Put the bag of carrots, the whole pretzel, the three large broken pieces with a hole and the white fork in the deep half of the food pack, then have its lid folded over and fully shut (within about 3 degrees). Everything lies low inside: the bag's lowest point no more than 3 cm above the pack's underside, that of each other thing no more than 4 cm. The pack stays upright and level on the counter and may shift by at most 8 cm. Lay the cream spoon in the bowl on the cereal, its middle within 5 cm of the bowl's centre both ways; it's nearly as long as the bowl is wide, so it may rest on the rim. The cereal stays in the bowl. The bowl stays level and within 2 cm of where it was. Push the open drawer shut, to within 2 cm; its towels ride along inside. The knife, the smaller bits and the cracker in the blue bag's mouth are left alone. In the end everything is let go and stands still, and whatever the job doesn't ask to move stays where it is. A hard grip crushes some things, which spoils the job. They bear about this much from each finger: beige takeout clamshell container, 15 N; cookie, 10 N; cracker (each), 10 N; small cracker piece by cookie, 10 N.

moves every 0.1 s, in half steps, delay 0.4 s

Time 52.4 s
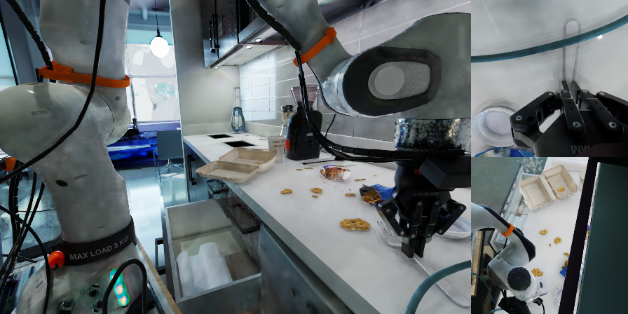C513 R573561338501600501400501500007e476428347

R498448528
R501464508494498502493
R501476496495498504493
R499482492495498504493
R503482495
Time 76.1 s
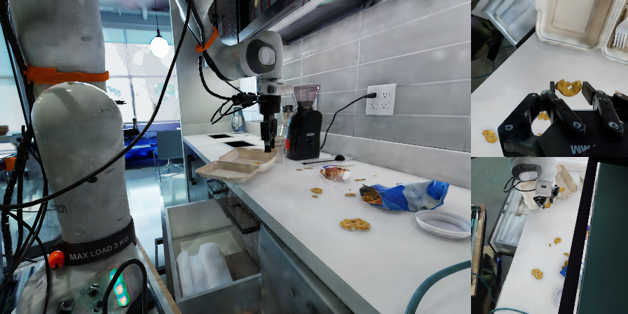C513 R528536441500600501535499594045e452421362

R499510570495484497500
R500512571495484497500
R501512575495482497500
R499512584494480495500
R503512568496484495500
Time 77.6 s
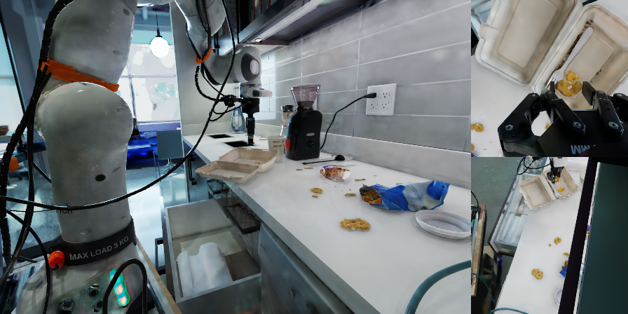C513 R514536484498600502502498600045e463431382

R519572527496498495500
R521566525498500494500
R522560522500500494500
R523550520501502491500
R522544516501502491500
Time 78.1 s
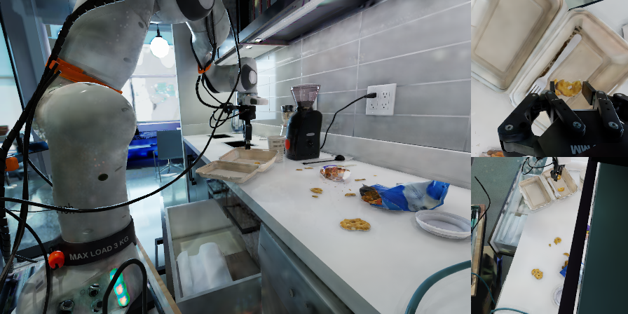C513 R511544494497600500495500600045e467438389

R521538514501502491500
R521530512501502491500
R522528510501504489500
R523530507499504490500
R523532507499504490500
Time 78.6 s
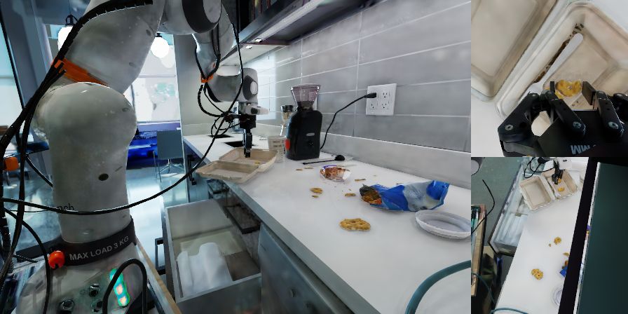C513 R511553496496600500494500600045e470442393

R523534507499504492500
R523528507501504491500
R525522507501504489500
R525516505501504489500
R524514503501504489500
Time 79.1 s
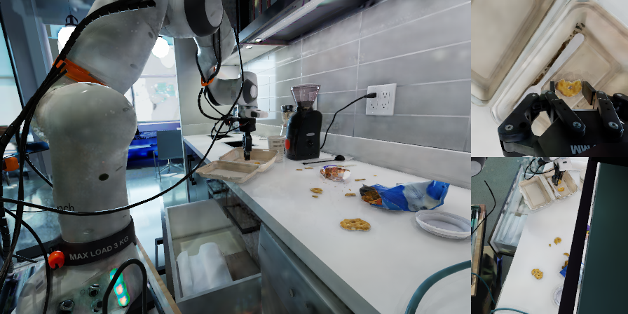C513 R510556497496600499493501600045e470443394

R522512503501504489508
R522514503501504489508
R518512503500502494507
R511510501
R506506500
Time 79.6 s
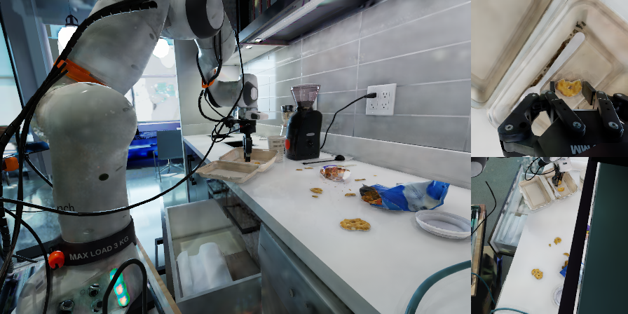C513 R511557497496600499494500600046e471444395

hold
hold
hold
hold
hold
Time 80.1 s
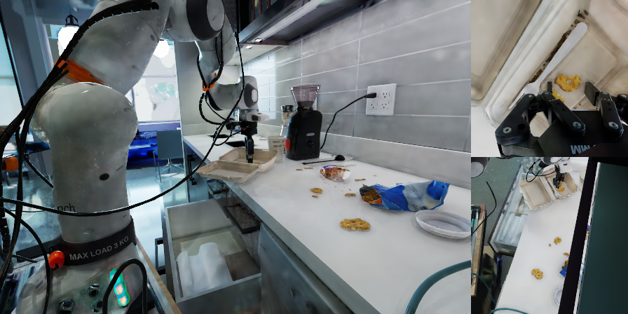C513 R513559497500600500495500600053e471445396

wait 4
R501472496
R503444491500496500500
R511404474500492500500
R515372455498488501500
R524382430499486503506
R527406414499486504506
R526436404500486506505
R510468419500490506500
R507486416500490506500
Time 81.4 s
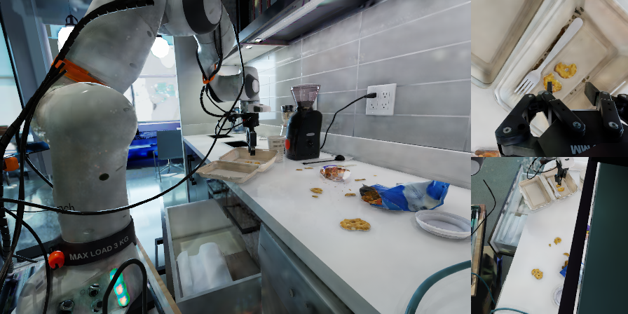C513 R517548497502600500492500600054e470442393

R508494413500490506500
R516496405501490508500
R511494423502492506500
R516492419504492505500
R518492419506490505500
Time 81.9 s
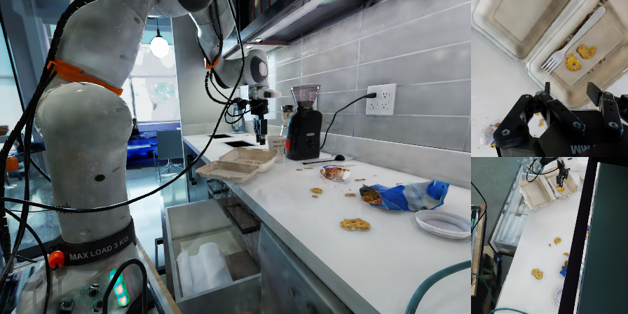C513 R525538484503600499486502599060e468435385

R523492409506490505500
R516492424505492503500
R517492421505492503500
R517494421505492503500
R522494411505490503500
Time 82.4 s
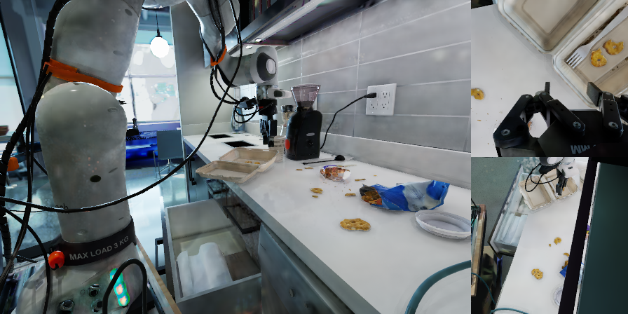C513 R532538471501600497482503598060e468432379

R515494428507492502500
R518494425507492502500
R518494423507492502500
R523494413505490503500
R516494430505492503500
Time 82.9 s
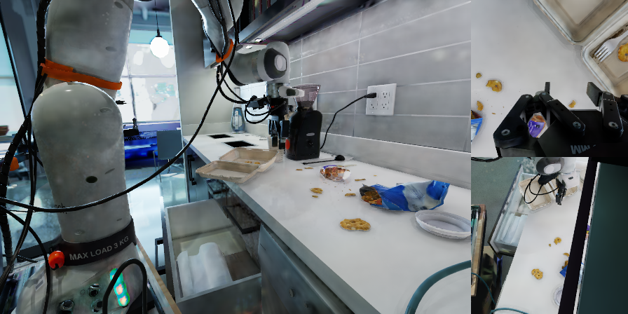C513 R539538457501600497478503597060e467429373

R517492428507492502500
R519494427507492502500
R524494417507490502500
R516494432507492502500
R518498431507492502500
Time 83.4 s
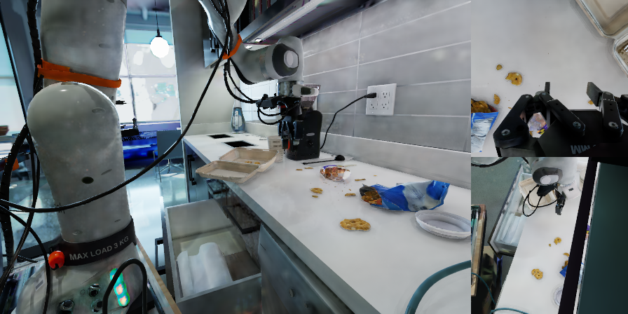C513 R547538444500600497474503597060e466427369

R517502429506492500500
R521506426506490500500
R515506436506492500500
R509514449507494502500
R502522461507496502500
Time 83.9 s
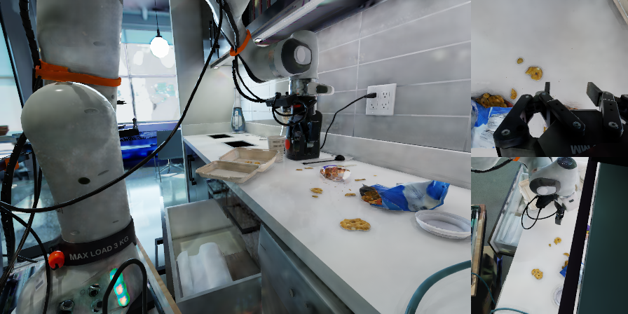C513 R554538431500600497470503595060e466426365

R499526471507496502500
R498528475506496500500
R500526481506496500500
R499524484506498500500
R500520485505498503500
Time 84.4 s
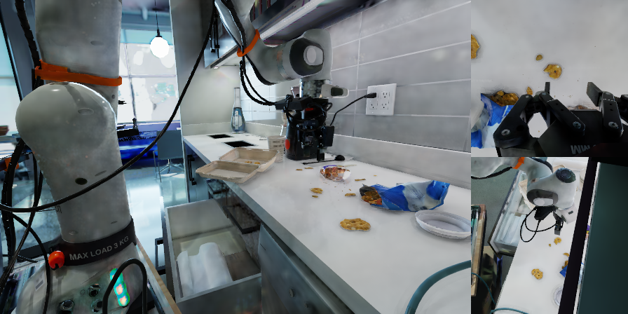C513 R559541421500600497467503594060e467426363

R500520487505498503500
R502518487504498501500
R503520489506498500500
R501516491506498500500
R498512494506498500500
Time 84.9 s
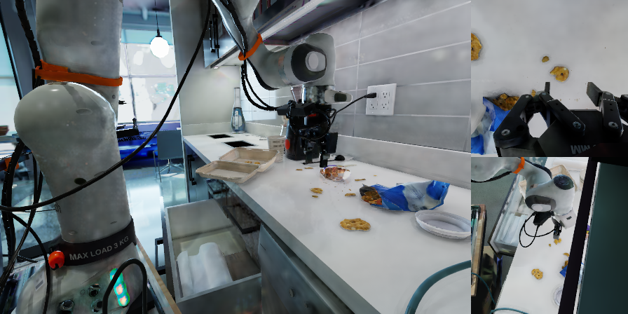C513 R559545417500600497467503594060e468426363

R497506497504498501500
R495504497504498501500
R495504497504498501500
R495504497504498501500
R493504498
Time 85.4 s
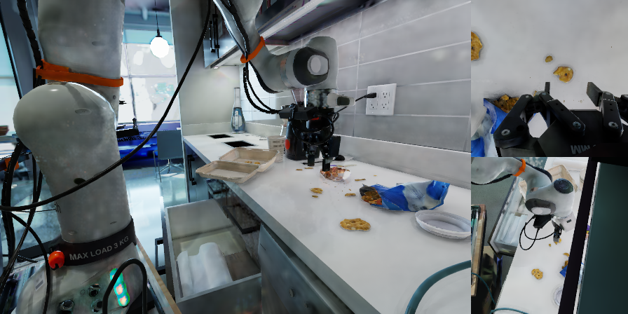C513 R561547416500600497467503594060e469427363

R495502497
R496498499
R496496501
R496494501
R496494501
R496496501
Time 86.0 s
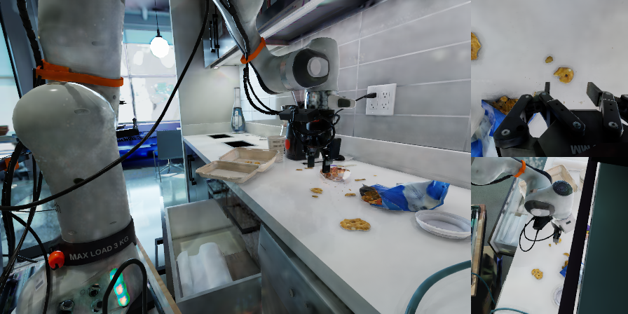C513 R560548415500600499466501594060e469427363

R496496501
R496498501
hold
hold
hold
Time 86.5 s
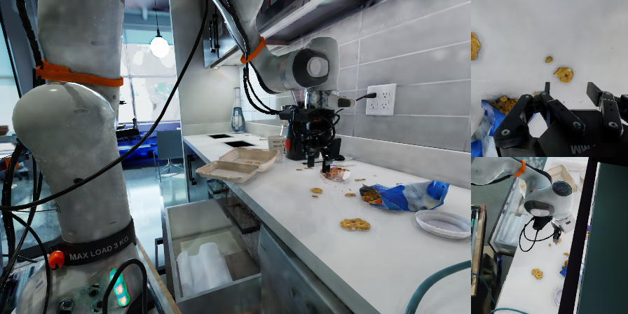C513 R560548415500600499466501594060e469427362

hold
R500526500
R500548500
R501552502
R503558503500498500500
R508556504
R510552505
R510544505
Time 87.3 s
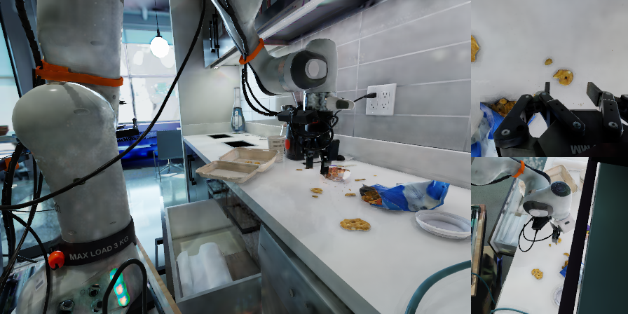C513 R559550415500600500466500594060e469427362

R509538503
R511534503
R511530503
R511530503
R511532503
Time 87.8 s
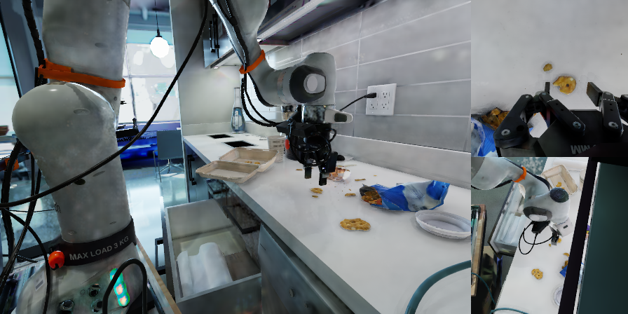C513 R558557415500600500466500594060e472428364

R511532501
R511526501
R511520501
R511516501
R511512501
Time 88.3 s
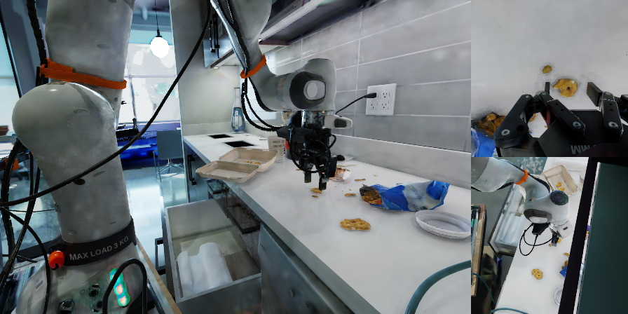C513 R558561415500600501466499594060e473429365

R511512501
R511512501
R511508501
R511504501
R509500501
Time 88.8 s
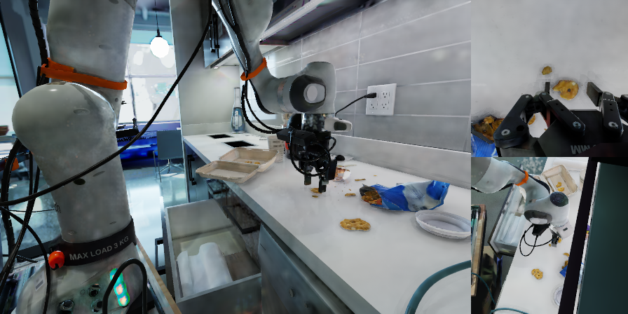C513 R558562416500600501466499594060e474430365

R506498500
hold
hold
hold
R497500497
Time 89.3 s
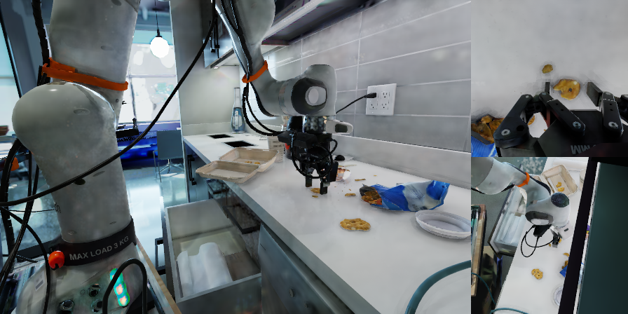C513 R560564416500600500465500594060e476431366

R496500499
R496500499
R496500499
R496500499
R496500499
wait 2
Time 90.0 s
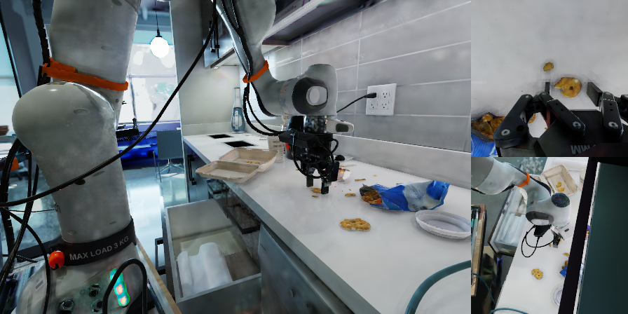C513 R560564416500600500465500594060e476431366

hold
hold
R499498498500500500486
R499498498500500500486
R499498498500500500488
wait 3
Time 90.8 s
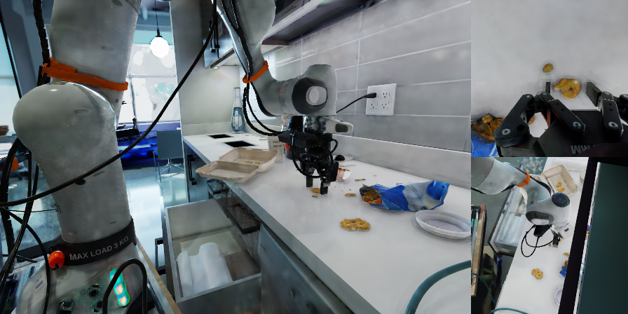C513 R560564416500600500465500594053e476431366

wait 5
R498482501
R498464501
R500444500
R501430502
R501444502
R499466503
R497486505
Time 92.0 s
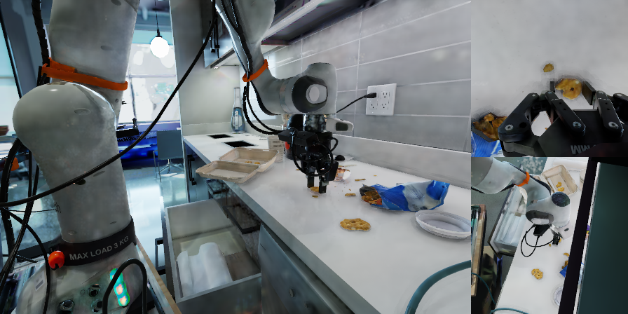C513 R560562415500600499465501594045e475430365

R497500505
R497504505
R497504505
R497504505
R497504505
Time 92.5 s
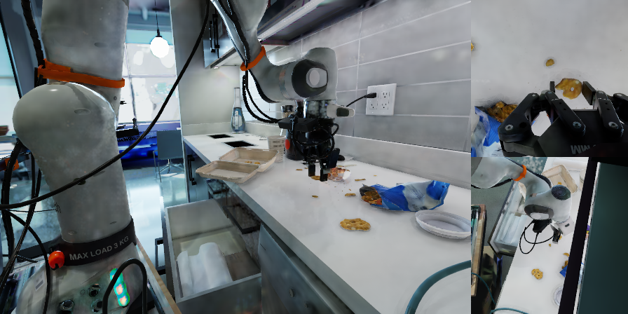C513 R560554415501600499465502594045e471428364

R497504505
R497504505
R498504507
R500502506
R499502504
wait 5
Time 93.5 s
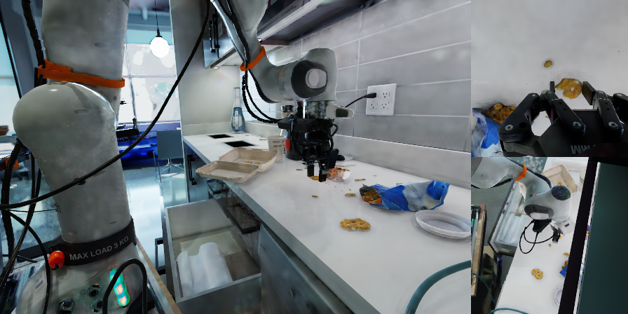C513 R559554415500600499465501594045e471428364

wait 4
R500472506
R495444512
R480412536
R463388554
R446402569
R438428576
R436456575
R451478551497506503500
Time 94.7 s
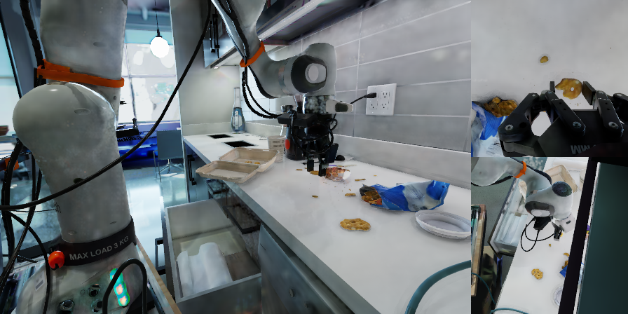C513 R559549419500600500464500593045e469427364

R456488547497506503500
R456490552497506503500
R452490566496506501500
R459492555496504501500
R458494559494504502500
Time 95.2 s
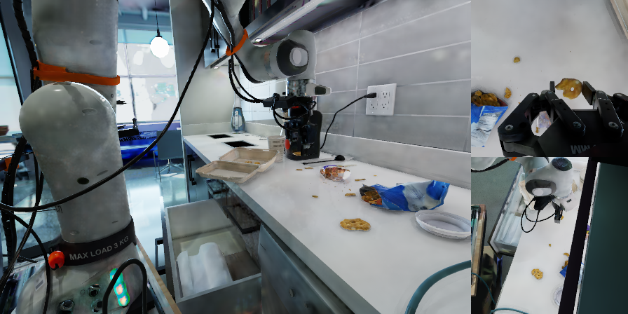C513 R550538434501600501463499593045e463425364

R461496561494504502500
R457498570494506502500
R469498554494506502500
R468500556494504500500
R466500559494504500500
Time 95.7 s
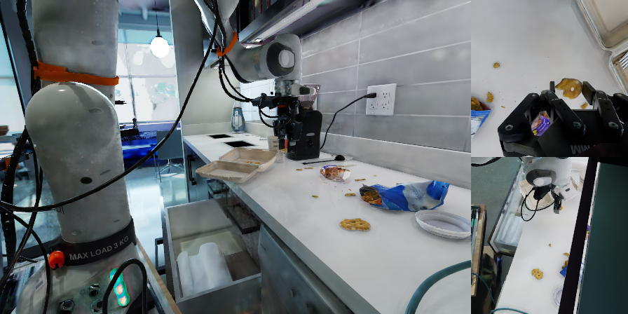C513 R542537445500600502463498593045e462425367

R461498569493504498500
R471498553493504498500
R471498555491504499500
R472500557491504497500
R467500567491504497500
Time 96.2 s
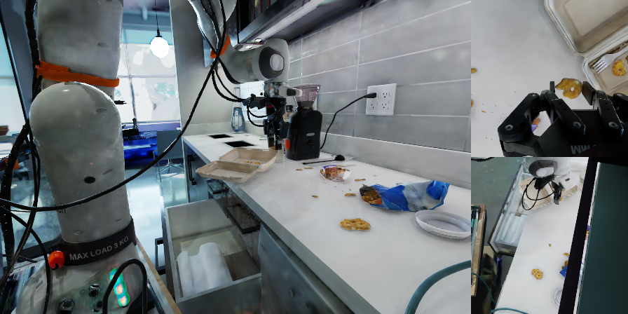C513 R534537458499600503464497593045e463426370

R475500554491504497500
R472500557492504496500
R473500561492504496500
R467500569492504496500
R477500553491504497500
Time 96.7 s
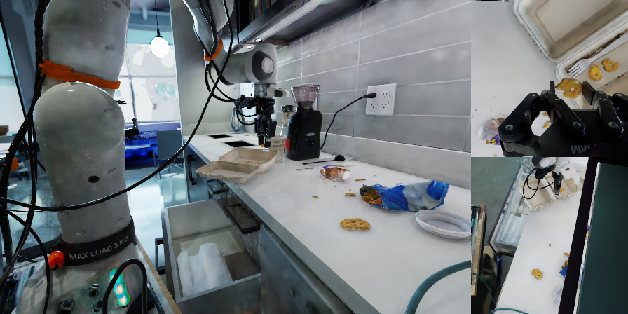C513 R526537470498600503464496593045e464428375

R474500557491502497500
R475502560492504494500
R468502571492504494500
R478502555492504494500
R476514556492504496500
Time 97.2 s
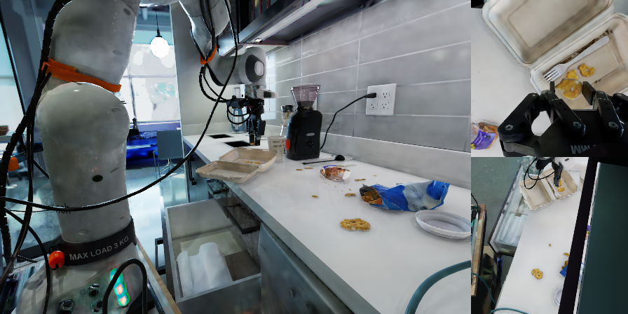C513 R518537483498600503464496593045e465431381

R478526557492504496500
R474538565492504494500
R483532547492504494500
R490546535492504494500
R498554521492504494500
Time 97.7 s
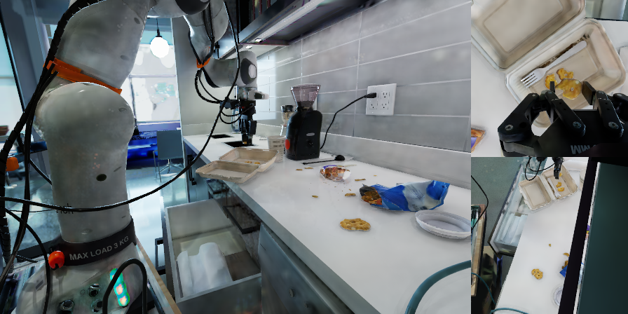C513 R510538495497600503464496593045e466436387

R505558515494504494500
R509552514496504493500
R509544514495504491500
R510536512497504490500
R511530509497504490500
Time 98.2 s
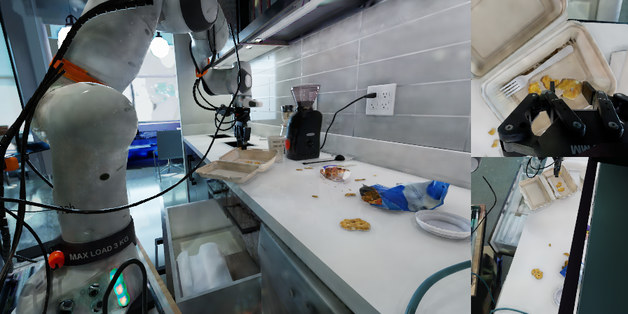C513 R505546502496600501464497593045e468441394

R511524507497504490500
R514518504497504490500
R514516504497504490500
R515516501497502490500
R515518501497502490500
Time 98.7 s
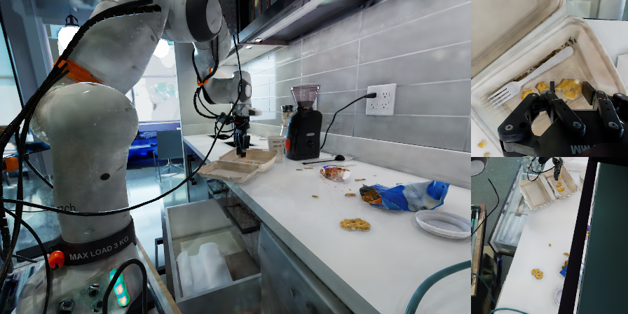C513 R504554504496600501464497593045e470445397

R515520500495502491500
R515516500495502491500
R515510500497504490500
R515506501497504490500
R515502500497504490500
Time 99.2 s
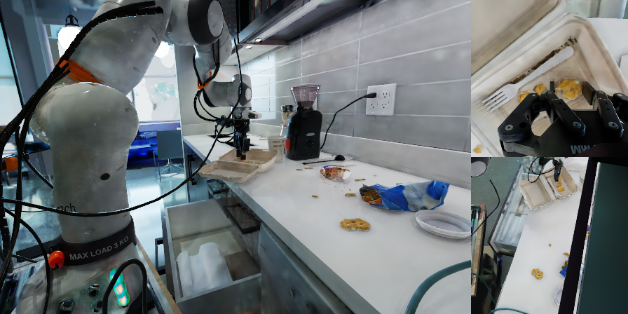C513 R504557505496600501464497593045e470446398

R515502500496502489508
R515502500496502489508
R510502499498502492506
R506500500
R506500500
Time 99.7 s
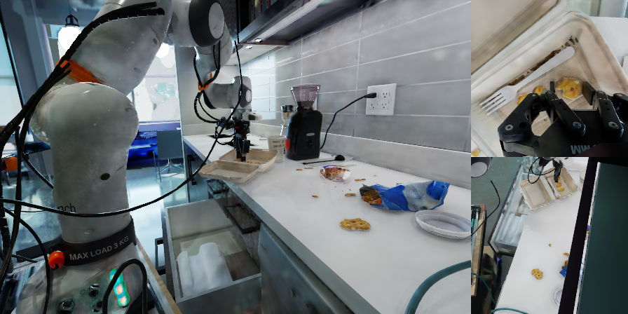C513 R504559505496600501464497593046e470447398

R506500498
hold
hold
hold
hold
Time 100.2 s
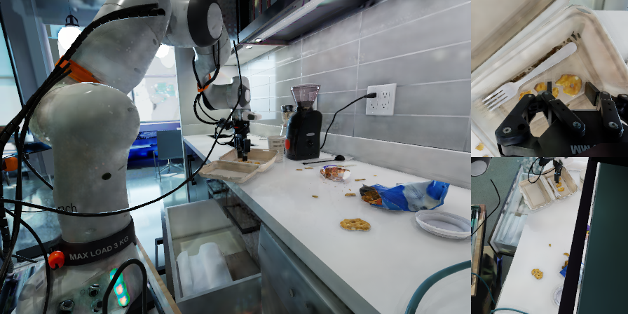C513 R506559505500600500465500594054e470447399

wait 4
R501470496500494500500
R501440491500488500500
R509400470498476501500
R513368448498468501500
R519380421496468501521
R522406403497470503521
R517440390497472505518
R502470407498478507509
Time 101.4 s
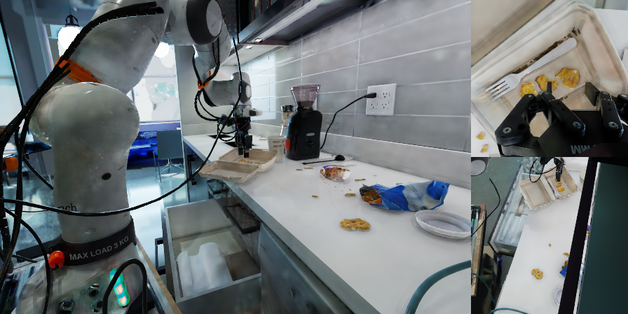C513 R508553505501600501460500592054e469445397

R499484404498480507500
R499492404500480506500
R505492398502478506500
R502492413504482505500
R505490410504482505500
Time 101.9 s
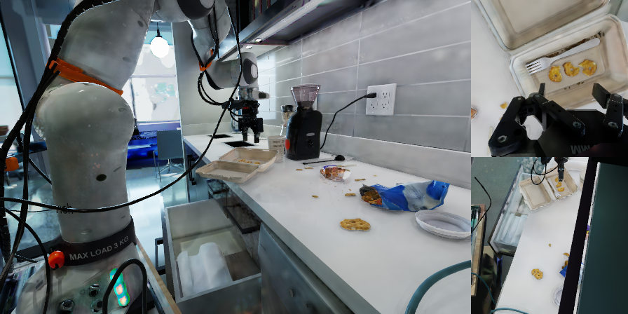C513 R516538492502600499446502584075e467436387

R506490408503480503500
R508490401503478503500
R504490415503482503500
R506490412503484503500
R507490410505482503500
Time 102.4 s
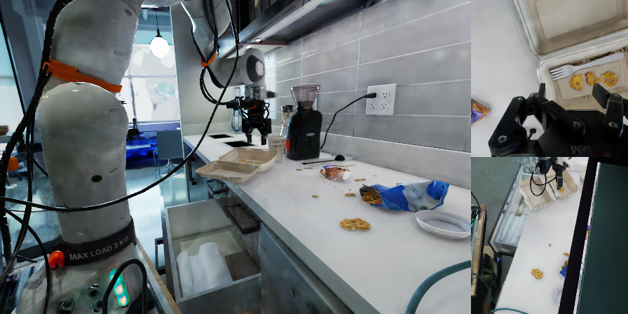C513 R521538478501600498437502577075e465431380

R513490402505480503500
R509490417505484503500
R511490415505484503500
R510490413505482503500
R514492405505478503500
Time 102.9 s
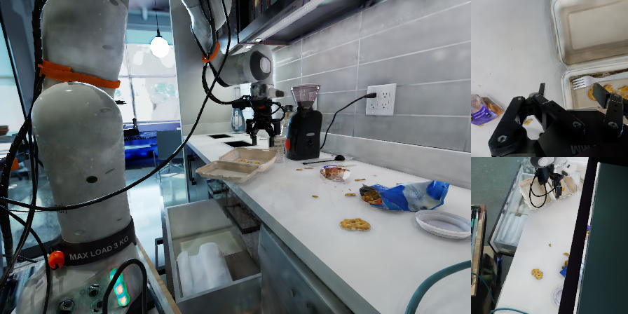C513 R526538463501600498428502570075e463427373

R508492420504482501500
R510492419504482501500
R509492417504482501500
R513492410505480503500
R509490424505484503500
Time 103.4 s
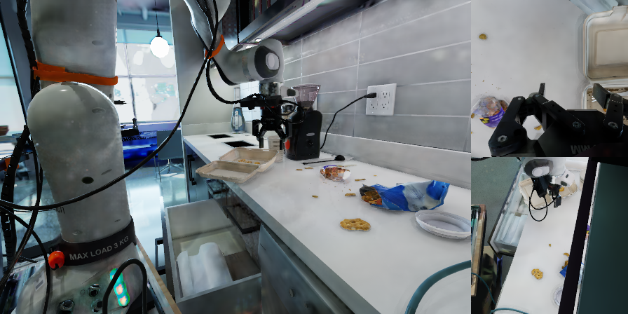C513 R532538449500600498421502561075e459424367

R511490421507484502500
R512492419506482500500
R516492411506480500500
R508492426506484500500
R510492426506484500500
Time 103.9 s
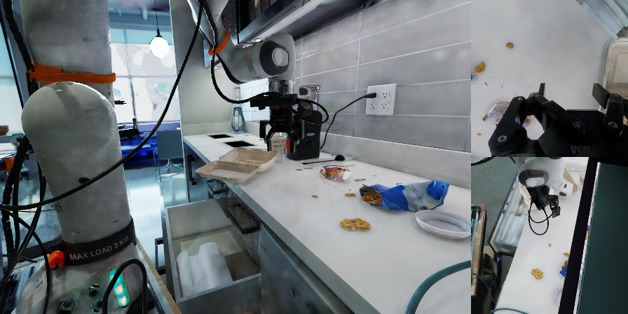C513 R537538434500600497415502553075e457422363

R511492423506482500500
R515492415506480500500
R511492429507484502500
R511492427507482502500
R512492427506480500500
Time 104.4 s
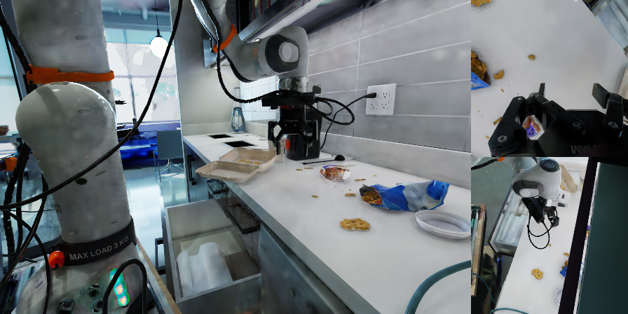C513 R543538420500600497410501544075e455421359

R516494417506480500500
R510494434506484500500
R514492431506484500500
R515492428506482500500
R518492419506478500500
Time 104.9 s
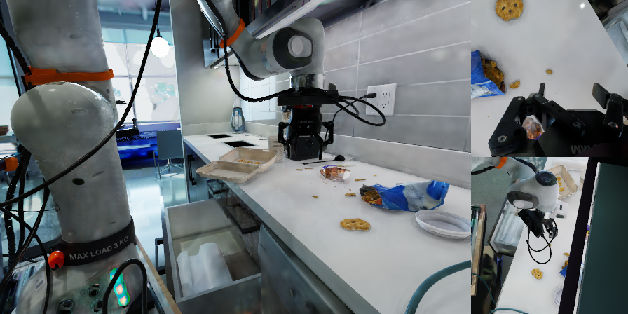C513 R548538406500600497406501534075e454421356

R512494433506482500500
R514494431506482500500
R514496431506482500500
R519496422506480498500
R514496437506482498500
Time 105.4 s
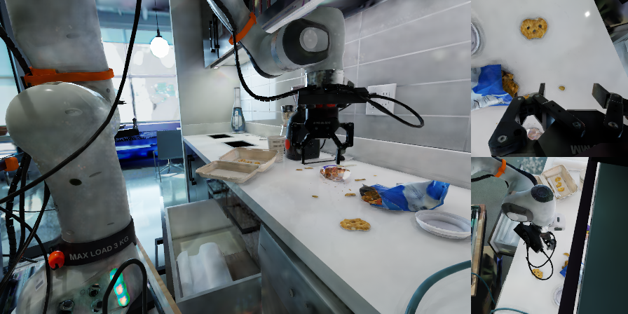C513 R554538391499600497403500524075e454420353

R516512438506484498500
R517530440506484498500
R521544439506482500500
R516542451504486501500
R513548467504490501500
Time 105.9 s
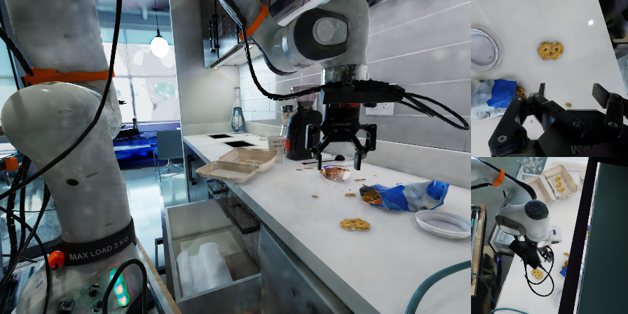C513 R559538377499600497401500514075e455420351

R509550482506494500500
R506548492506496498500
R505544494506498498500
R501538496
R501530496506500500500
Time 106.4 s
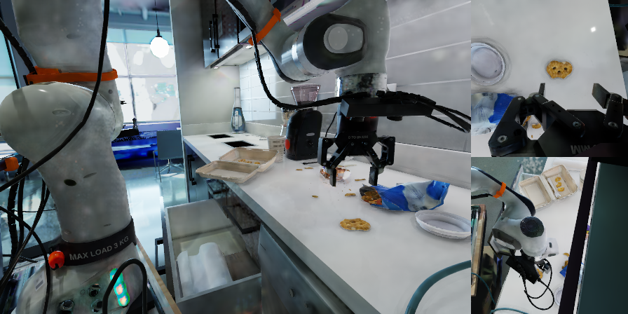C513 R562544366499600497400499506075e459421350

R501524496506500500500
R501520496506500498500
R501520496506498498500
R499520496506498498500
R499516498506498500500
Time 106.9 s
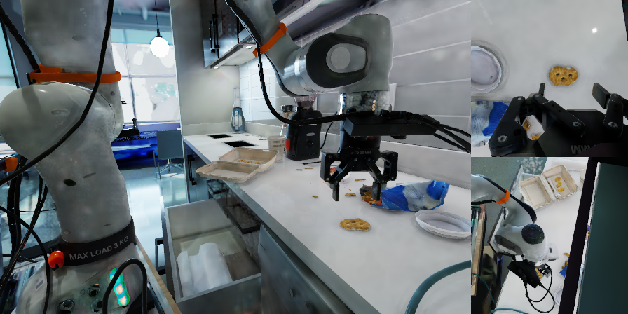C513 R563552365499600497400499505075e464423351

R497512499506500500500
R498506501506500498500
R499502503506500498500
R499502503506500498500
R499502503506500498500
